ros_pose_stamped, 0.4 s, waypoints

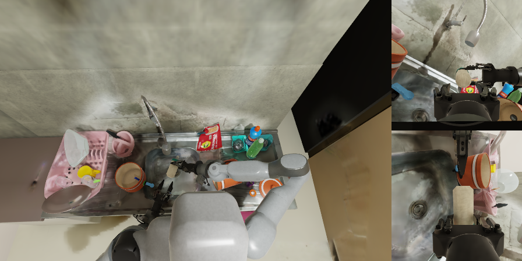R 400 95 254, 32 76 -57, 20 53 82, 48. L 300 132 251, 92 -38 0, -31 -76 57, 72. Camera 31 -9 1378, 47 -3 -88, -4 -100 1
right_pose: {position: {x: 0.3996, y: 0.0951, z: 0.2542}, orientation: {x: 0.166, y: 0.869, z: 0.455, w: 0.099}}
right_gripper: {position: 0.0479}
left_pose: {position: {x: 0.2999, y: 0.1320, z: 0.2515}, orientation: {x: 0.704, y: 0.075, z: 0.621, w: 0.337}}
left_gripper: {position: 0.0722}

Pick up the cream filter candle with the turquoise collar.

right_gripper: {position: 0.0374}
left_pose: {position: {x: 0.3513, y: 0.1118, z: 0.2553}, orientation: {x: 0.698, y: 0.077, z: 0.629, w: 0.332}}
